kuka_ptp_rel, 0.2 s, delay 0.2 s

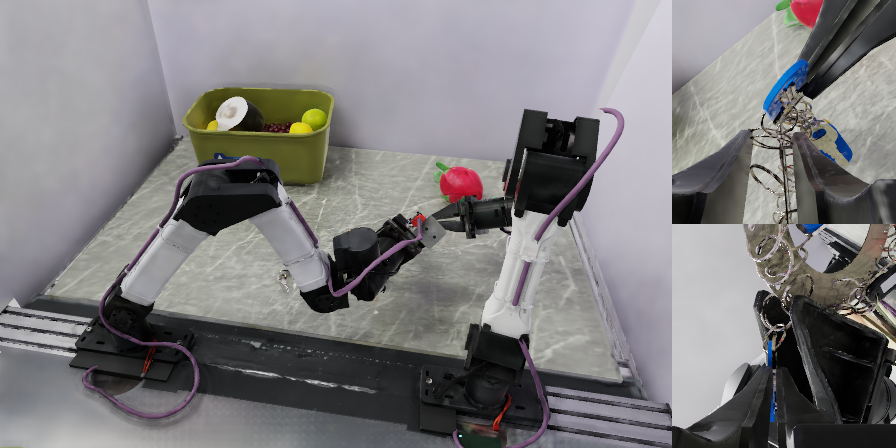R joints -11 103 60 -59 -68 26, 271 -193 150, 10 92 -37, -64 -22 -73, 3. L joints -76 130 64 75 -52 42, 266 -149 132, 91 -40 10, -28 -78 -56, 23. Camera -452 -143 705, 77 14 -62, 17 -98 0

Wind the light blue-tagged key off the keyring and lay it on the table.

R: PTP_REL {A1 -0.42, A2 -0.91, A3 -1.31, A4 1.70, A5 -0.19, A6 1.03}
R: GRIP(0.0)
L: GRIP(12.4)
